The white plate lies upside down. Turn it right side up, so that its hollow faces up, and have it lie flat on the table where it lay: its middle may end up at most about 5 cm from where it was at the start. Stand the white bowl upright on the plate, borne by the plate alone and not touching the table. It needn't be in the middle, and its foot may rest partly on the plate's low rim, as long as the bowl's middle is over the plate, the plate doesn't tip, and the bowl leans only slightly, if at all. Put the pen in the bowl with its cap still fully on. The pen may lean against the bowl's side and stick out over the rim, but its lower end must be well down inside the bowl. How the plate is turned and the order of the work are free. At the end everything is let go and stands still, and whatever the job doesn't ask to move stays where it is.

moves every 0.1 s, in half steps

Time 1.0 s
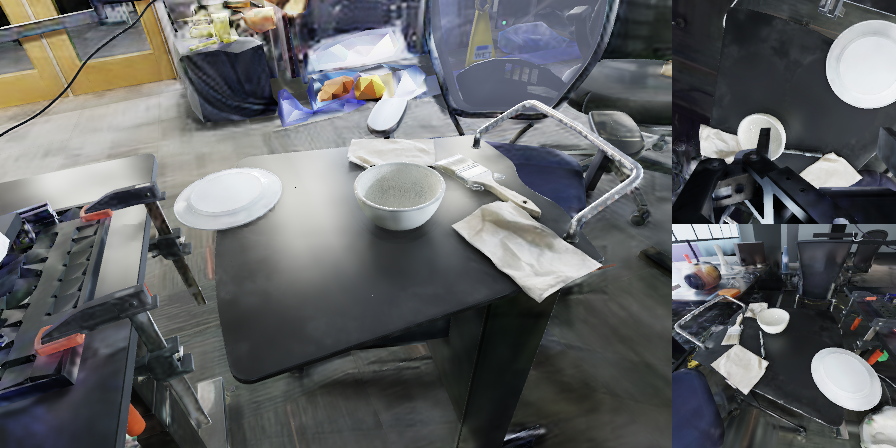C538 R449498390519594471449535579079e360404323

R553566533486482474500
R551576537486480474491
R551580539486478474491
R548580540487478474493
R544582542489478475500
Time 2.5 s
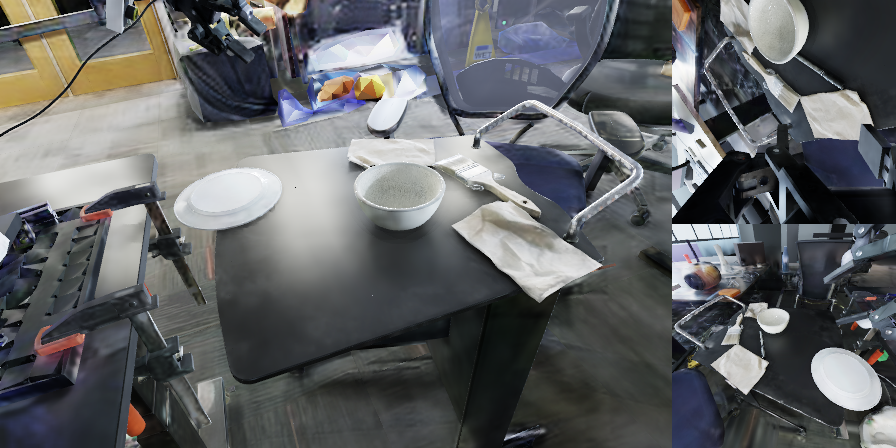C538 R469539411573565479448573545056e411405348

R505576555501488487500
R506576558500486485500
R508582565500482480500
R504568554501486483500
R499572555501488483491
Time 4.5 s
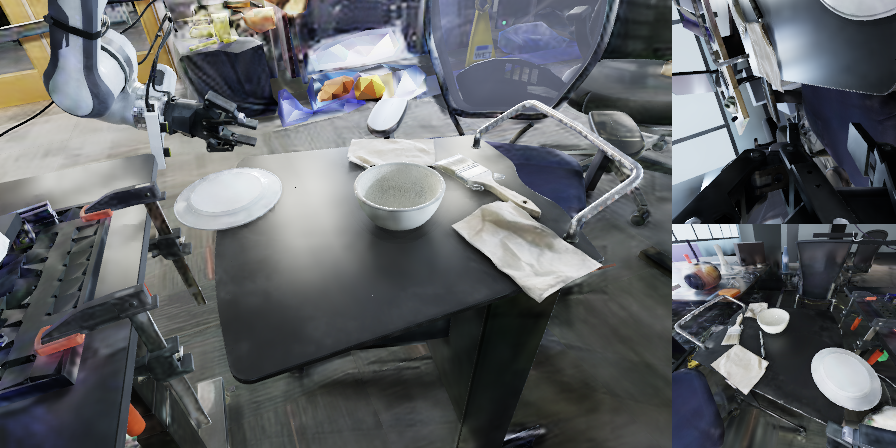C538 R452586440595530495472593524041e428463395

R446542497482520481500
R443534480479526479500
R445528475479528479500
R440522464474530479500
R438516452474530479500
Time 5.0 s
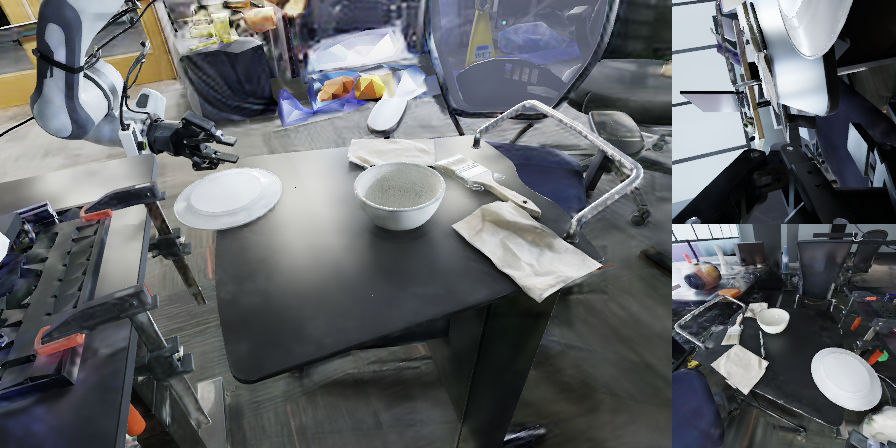C538 R441592435596519480485597517041e417478402

R445510448474530479500
R453506450477526483500
R463502457481522485500
R474498462482520487500
R479494468485516489500
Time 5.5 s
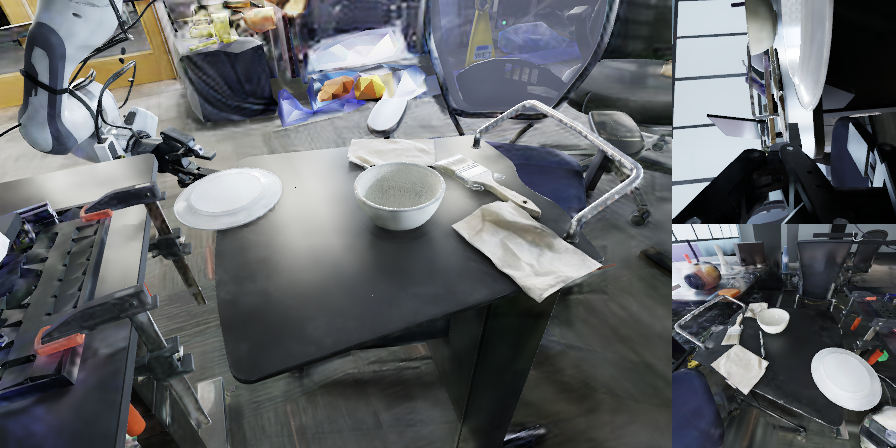C538 R433594426594508467495600508041e410488405

R483492475486514492500e462516507
R485490480488512492500e461508509
R487488485491510491500
R486490492493508492500
R487490490492508494500
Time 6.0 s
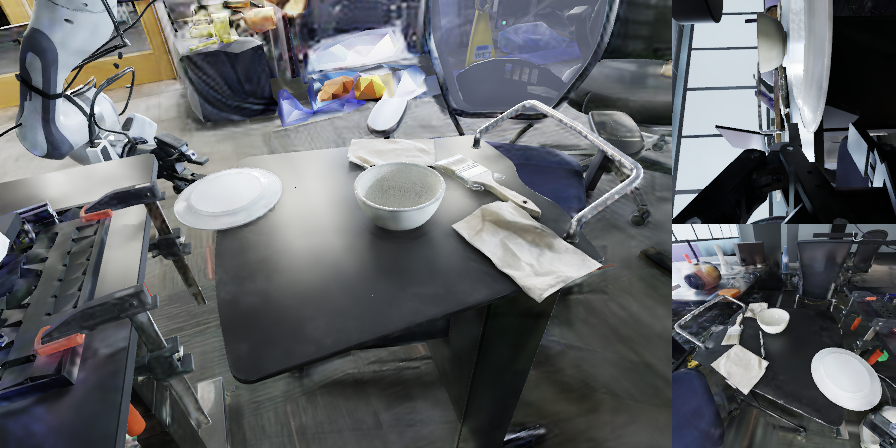C538 R430594421592503462498600503041e406490405

R488490488492508494500
R492490490492508494500e472506505
R495492496494506495500e474504504
R496492500495504496500
R496492505
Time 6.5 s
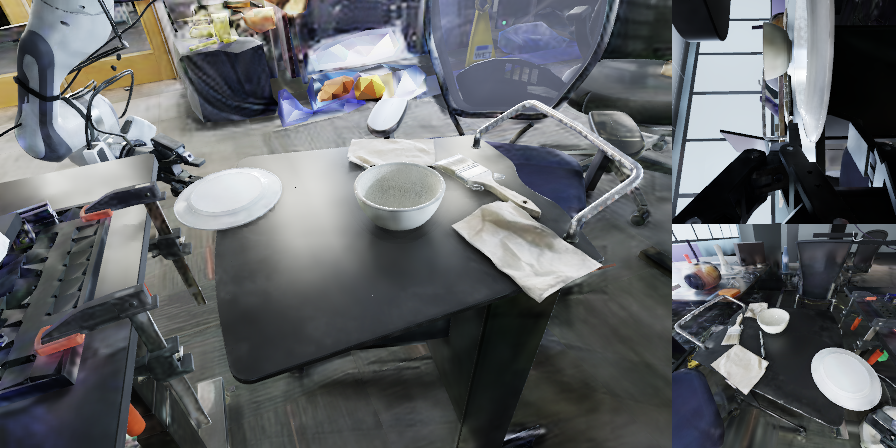C538 R429594419592501460499600501041e404490406

R498494505
R498494505
R499494506
R498496504
R499496502
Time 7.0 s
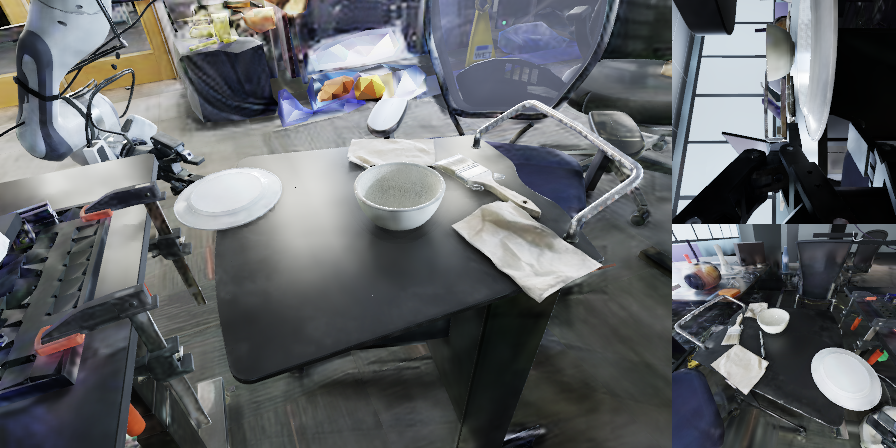C538 R429593420591500459500600500041e403491406

hold
hold
hold
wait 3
R519500491500500500490
R539500483500500500490
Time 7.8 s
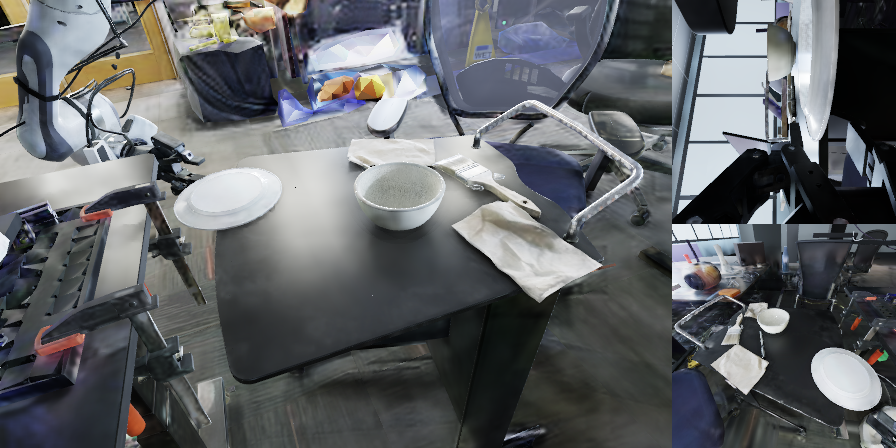C538 R430593420591499458501600500035e403491406

R548502478500500500490
R551502475
R542502480e522474499
R531500486e515472500
R519498493503494503500
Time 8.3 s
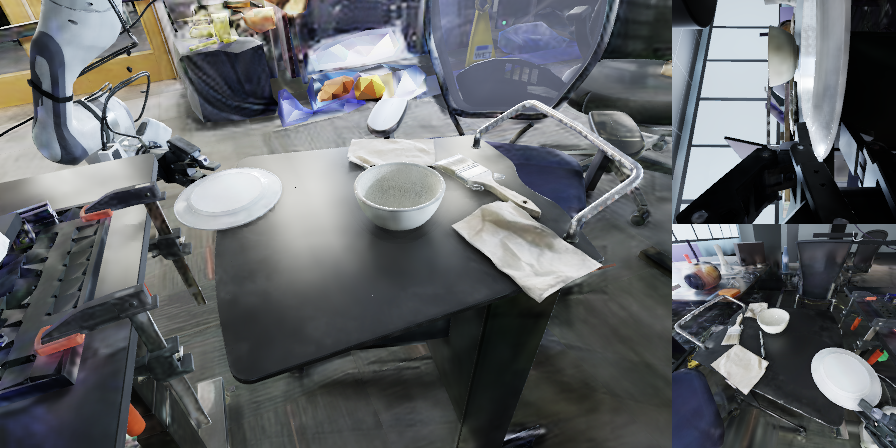C538 R437594417590498457502600499029e406489405

R507498494
R502498495503496503471
R500500496503498503471
R500500496503498503474
R501500494502498501483
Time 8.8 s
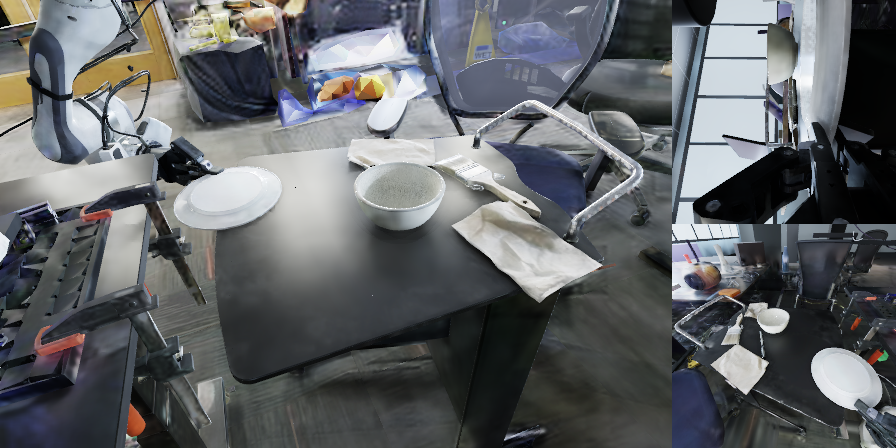C538 R438593417591499458501600499006e406488405

R501498494502498501493
R500502496502498501493
R500504496504500502494
R501506498
R501506498
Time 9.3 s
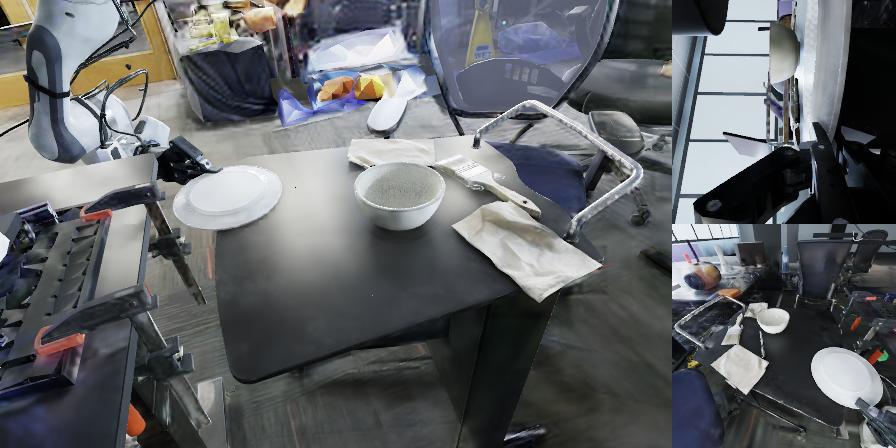C538 R438592416591499459501600499006e406487406

R501508498
R501508498
R501494498
R501480498
R512462499491506509494
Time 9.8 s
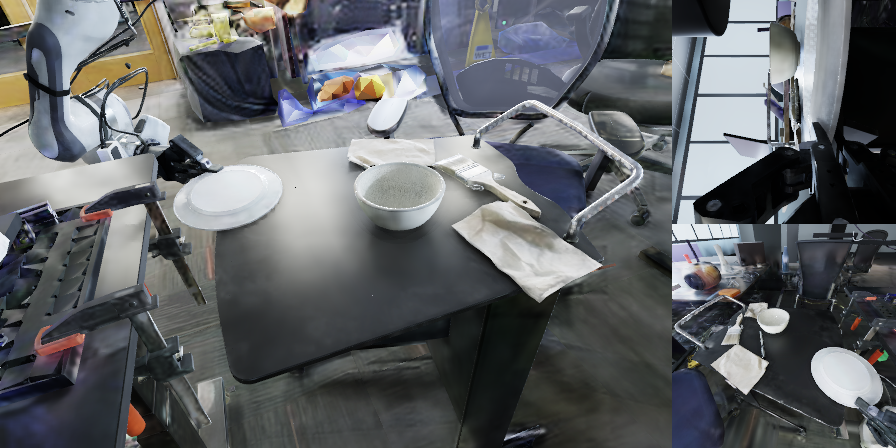C538 R438592416591499459501600500006e407485405

R523446497479510517494
R530436496469514523494
R535432496464516525495
R533430495462518526495
R527430493459516527495
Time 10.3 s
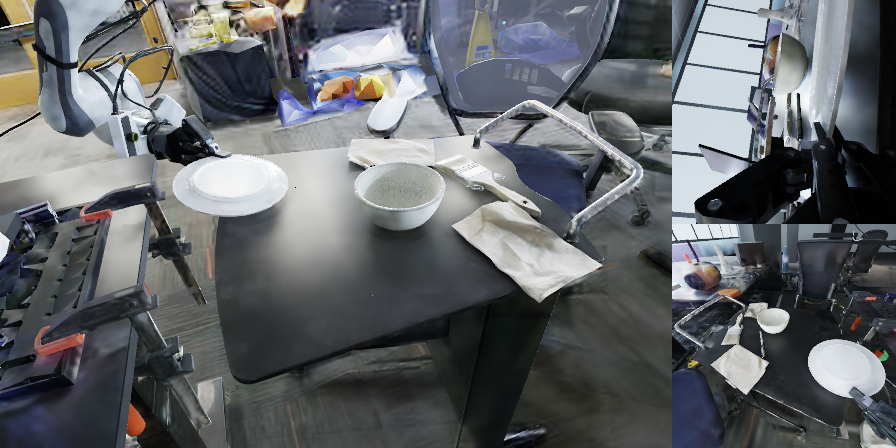C538 R444584415586504449487598487004e414477404

R515446496467510520495e515458491
R503460499476504513495e502472496
R495472502484500506495
R494478504486498502495
R496480505487498500495
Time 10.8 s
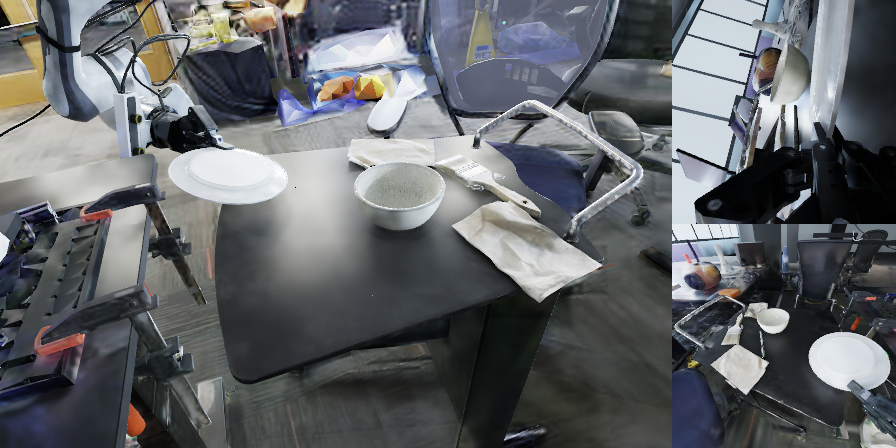C538 R446580413583507445479596480004e417472402

R497480507489498499495
R497480507490498498495
R497480507493498497495
R498484505
R501492503
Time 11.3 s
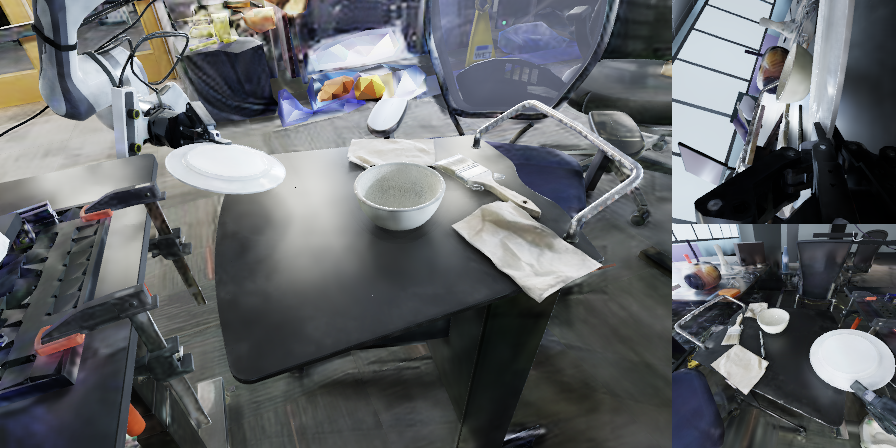C538 R445578414584504446479595475004e416472403

hold
hold
hold
hold
hold
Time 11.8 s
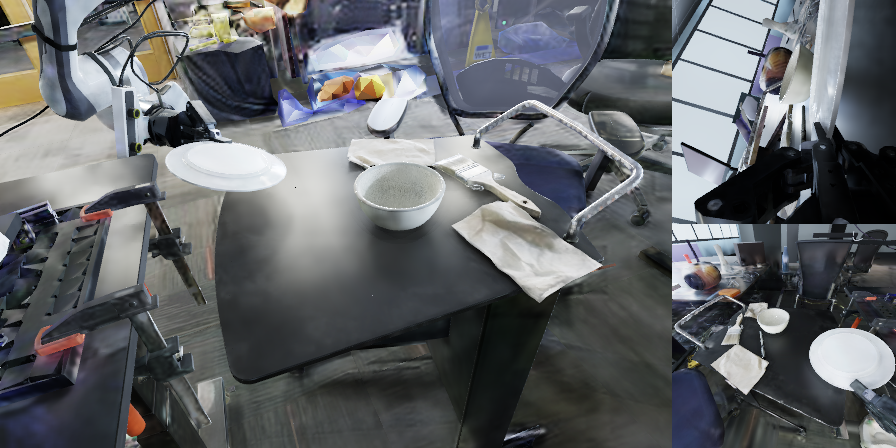C538 R446578414584504446480595475004e415472403

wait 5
R498504499
R498504499
R498504499
R498504499
R498504499
R498504499462498526495
R498502499425496549495
R497502501430496547495
R499500502415496556495
R502500501403496563495
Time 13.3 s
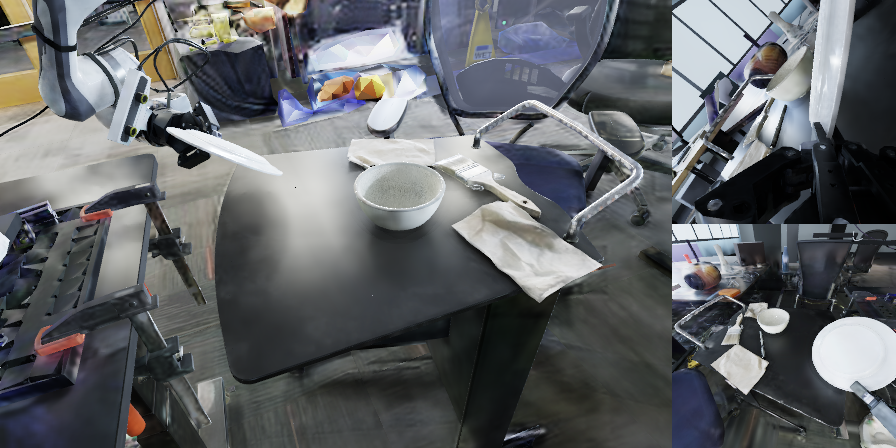C538 R445578414584504447459569440004e416472403

R504500500419496551495
R504500500410496558495
R505500502400494564495
R505500504419494553495e507504499
R506500507410494558495e505504498
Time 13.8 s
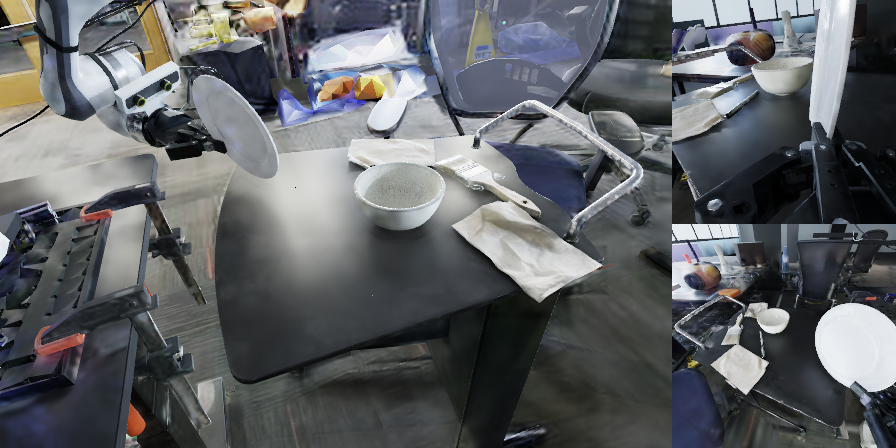C538 R445578414584504445445513417004e417473402

R506498507400492564495
R505498504419494553495
R505498504410494558495
R503498503400494564495
R503500503419494551495
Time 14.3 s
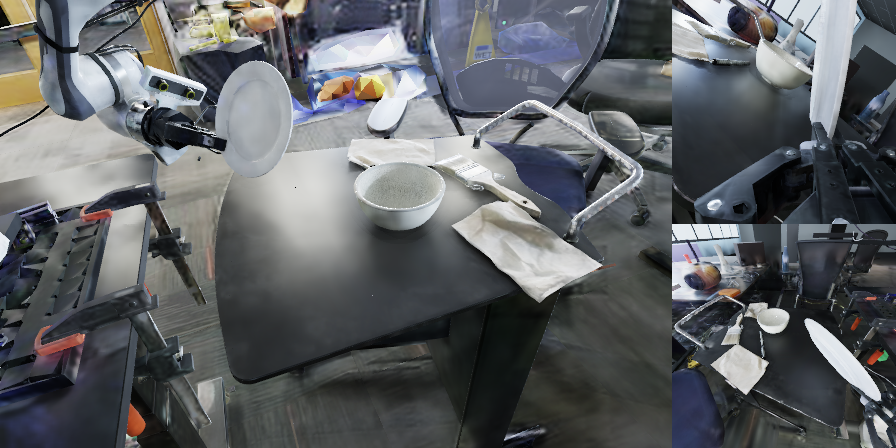C538 R445578414584504445458440431004e417474402

R505500504410494558495
R506500505402492565495
R506500505419494553495
R486512487443500542495e507508499
R466524469460504534495e504512500
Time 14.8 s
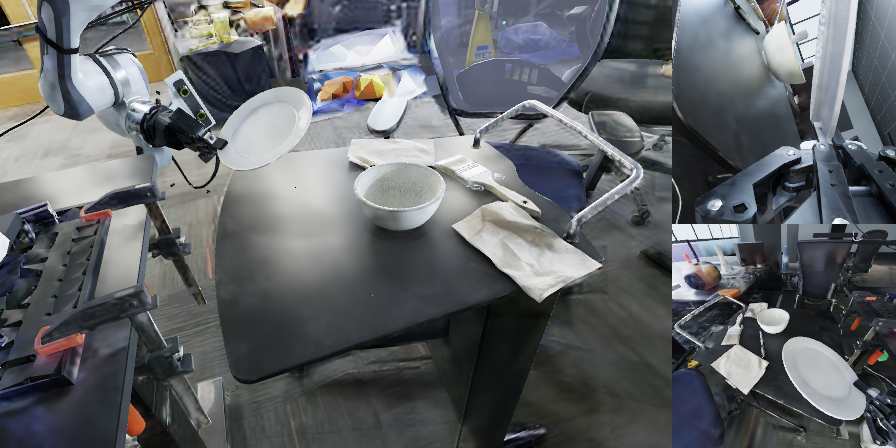C538 R444578413583505444485406470004e418475402

R454530461471506529495
R449536457475510530495
R455536459478512529495
R461534465480514528495
R476526476486512520495
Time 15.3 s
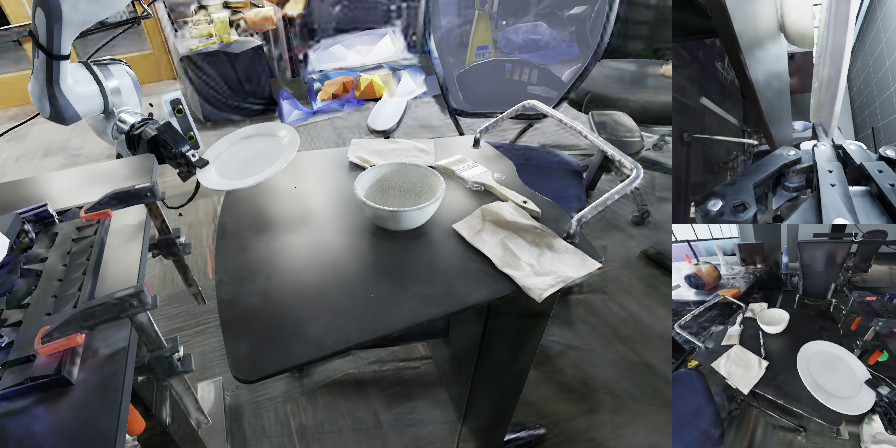C538 R435584405578508438500401487004e418479402

R484528482489514519495
R486528487489514519495
R487530490490516522495
R489530491491514520495
R490526493492512518495
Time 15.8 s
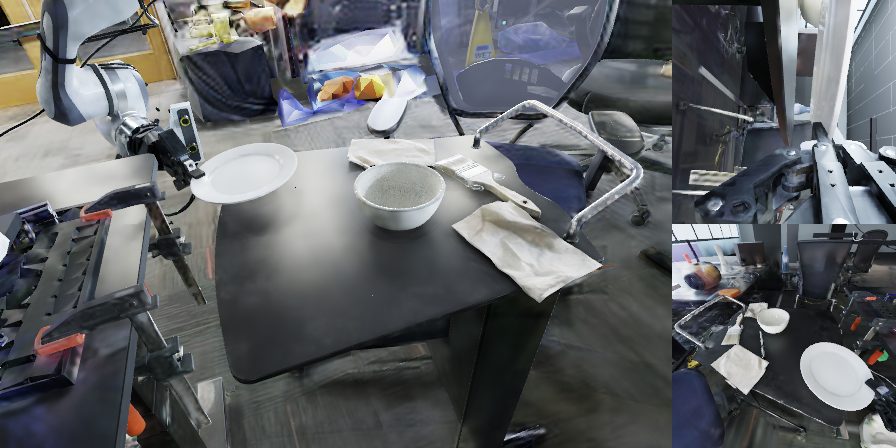C538 R433587403573510432509401495004e420482401

R494526495496510514495
R495526498498506508495
R496524500501504507495
R496522500
R497516501e495502502
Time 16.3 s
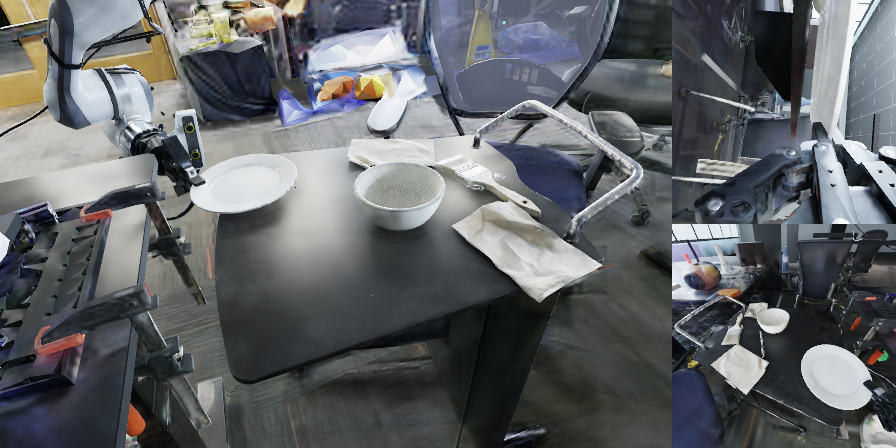C538 R432591402570511430512401496004e420484401

R499512502e495498502
R501506503
R502504505
R502502505
R502502505
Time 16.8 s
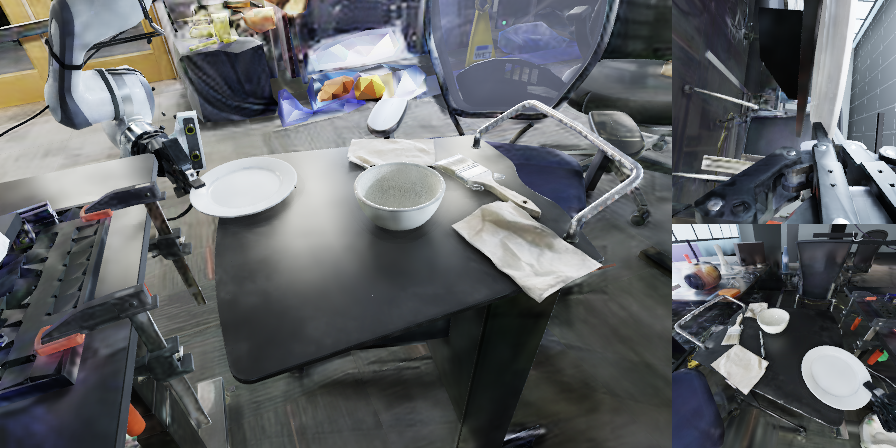C538 R432592402570513429513401496004e420485401

R503500503
R503498503
R501496503
R501496503
R501496503
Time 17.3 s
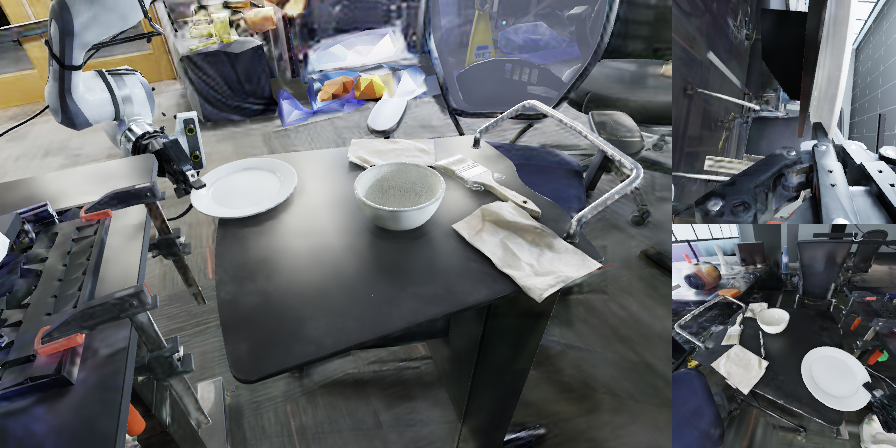C538 R432592402570513429514401495004e420485401

R502496501
hold
hold
hold
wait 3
R499500497500500500522
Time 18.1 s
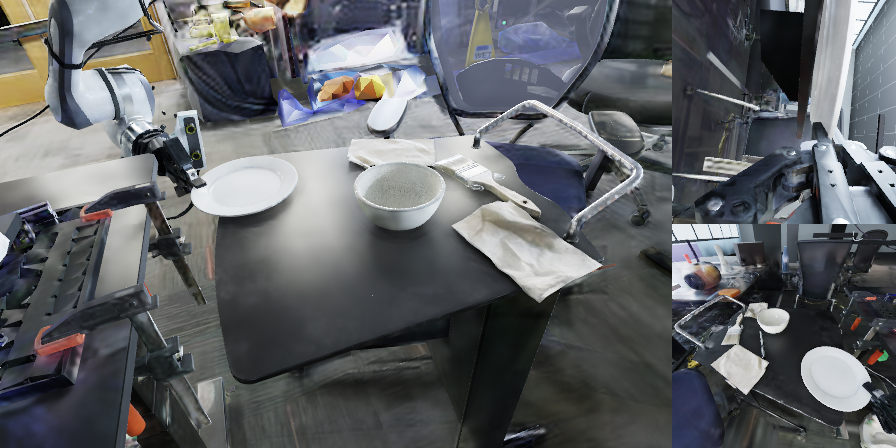C538 R432592403570513430514401495005e420484401

R499500497500500500522
R501500498501500498521
R501500498501500498511
hold
hold
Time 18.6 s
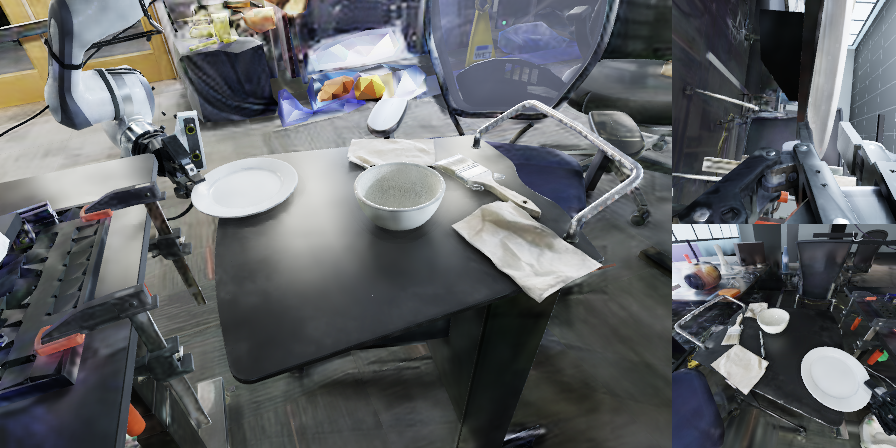C538 R432592402570513430514401496026e420484402

hold
hold
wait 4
R480498506
R462498511
R440498516
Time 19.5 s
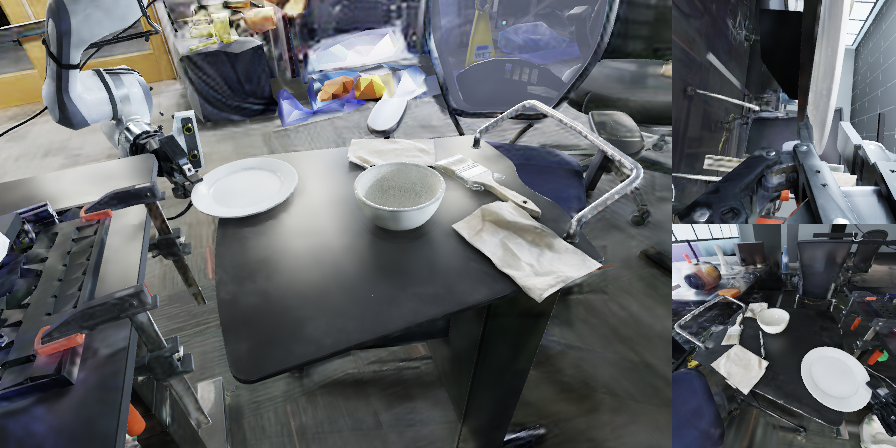C538 R430592403570513430513401495026e418484402

R424498522
R457458522490496489500
R496418518480490476500e449492516
R543392511476486467500e465474510
R574378507477484463500
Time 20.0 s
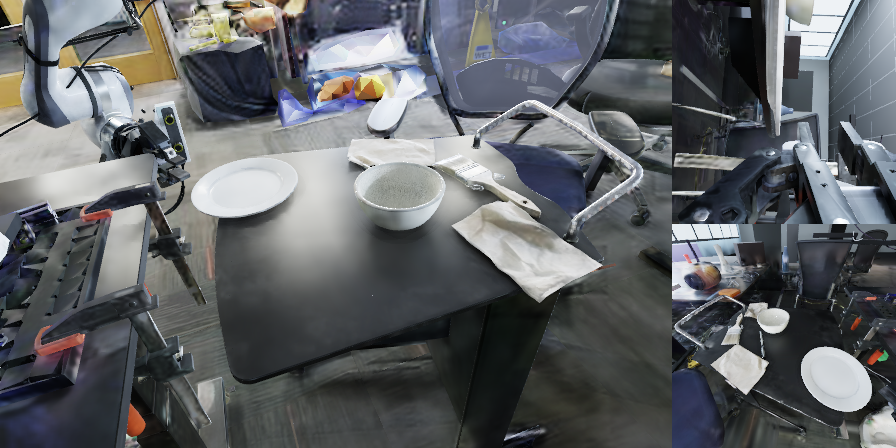C538 R427581405575500434502400502026e412482404

R601382500484484468505
R617388494491484476505
R620412489500486487506
R615434484506488496500
R608452481512490503500
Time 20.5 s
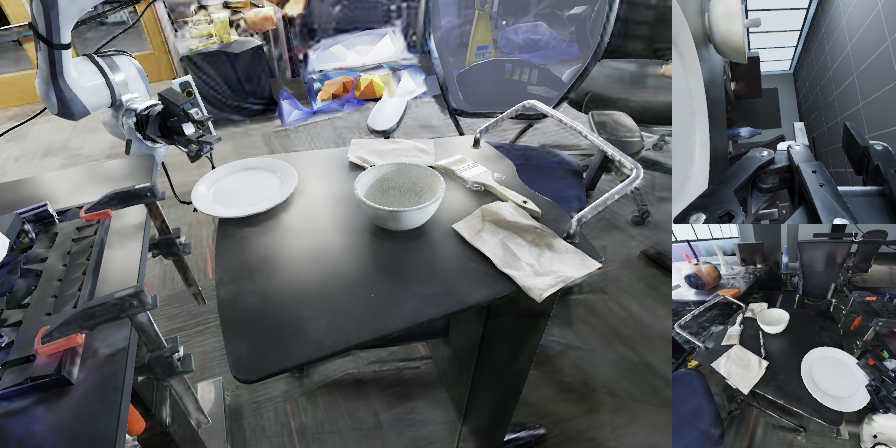C538 R446565404578487439487401503033e416470402

R579472486513492506500
R576486482517494510500
R577498480524494515500
R582504478527496517500
R591508474534500522500e558410436
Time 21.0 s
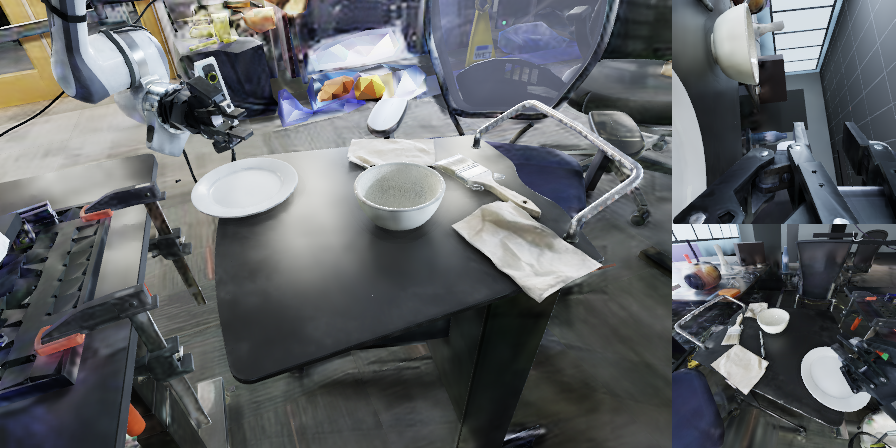C538 R461563400579499439493401491033e426458395

R593514470538502526500e561404425
R572510478532500521500
R567510478533502524500
R562516480534504527500
R563524483539506531505
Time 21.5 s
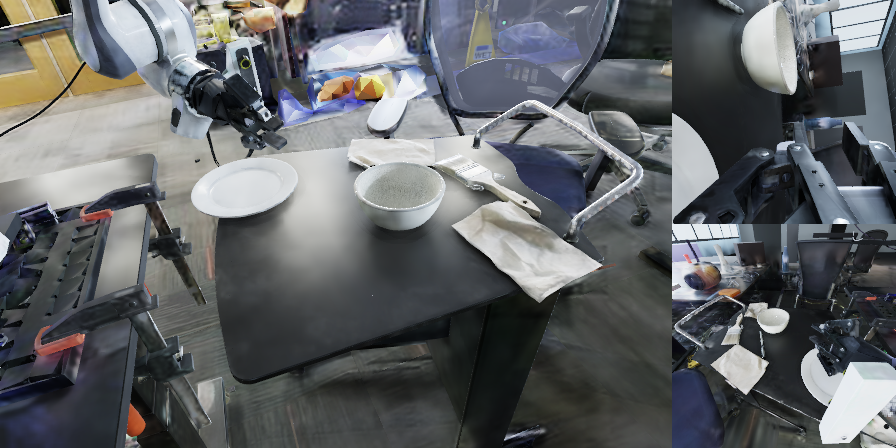C538 R475567394573524436505405470033e435445383

R566524482541508534505
R567520484541510536505
R564518485540510538500
R561514491538510537500
R559512496538508537500
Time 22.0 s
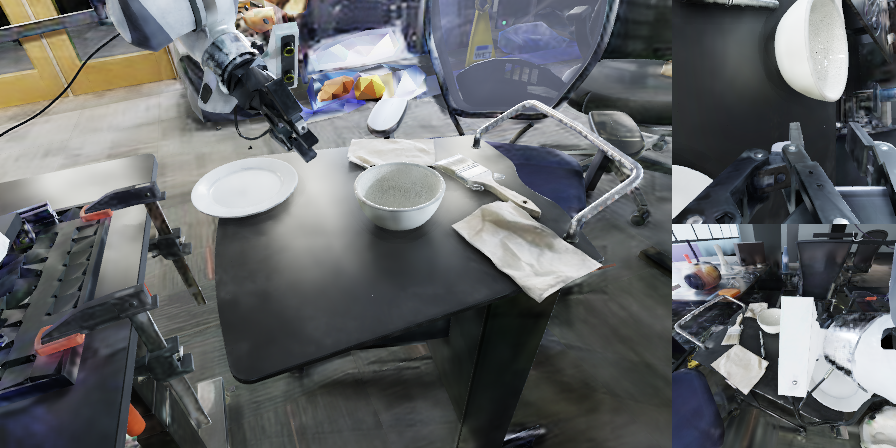C538 R486572389559552439518417447038e442435368

R557510500538510537500
R554506503538510537500
R553504504538514537500
R553500509538514537500
R558498513539514535500
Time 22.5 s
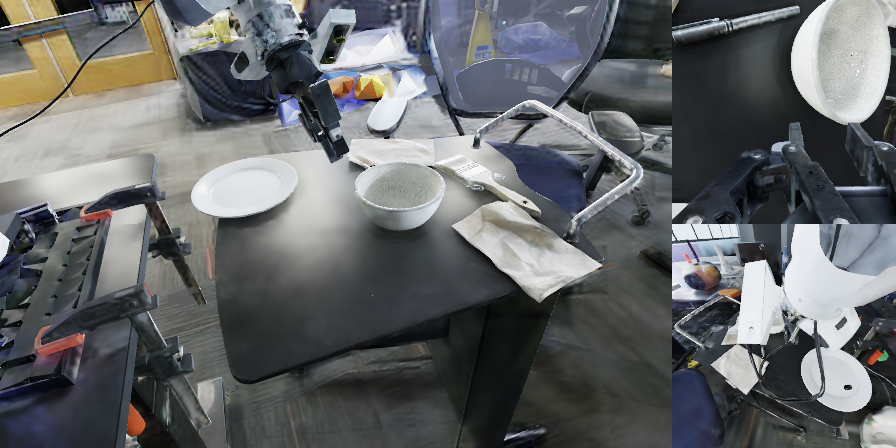C538 R496574387539577449526438426038e446428352

R562498519539514535500
R547498522528508526500
R543500522527506523500
R537502526525506522500
R534504527525506522500
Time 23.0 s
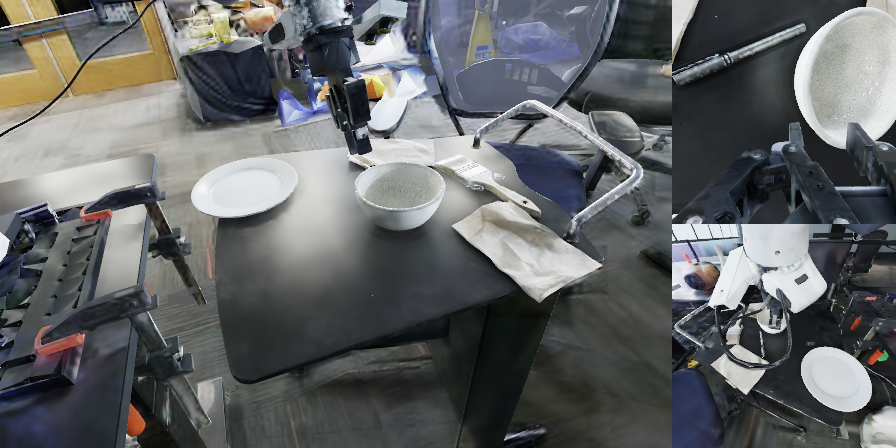C538 R505572387520591463526459413038e449427341

R533506524520504518500e521518472
R532510521519502515500e523522473
R528512521518500515500
R528514520518500515500
R529514518518502517500
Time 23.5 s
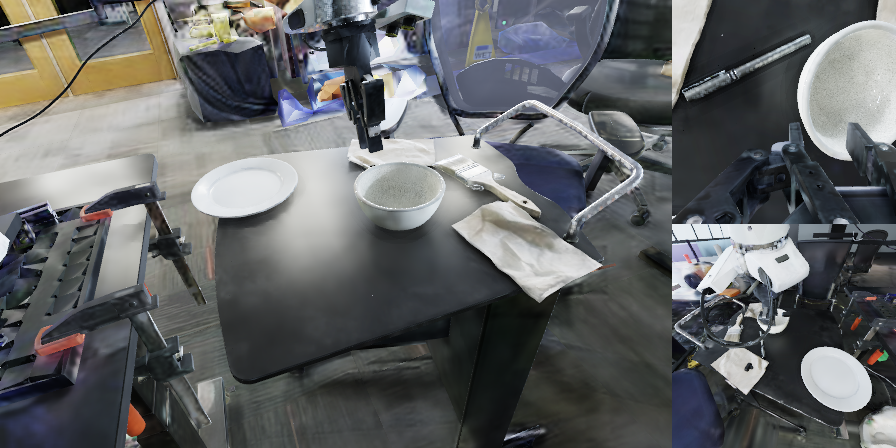C538 R509572387513595471525468408038e450427337

R531512519518502517500
R528512520518502515500
R523512522513498510500
R515512520509496509500
R510512522508496506500
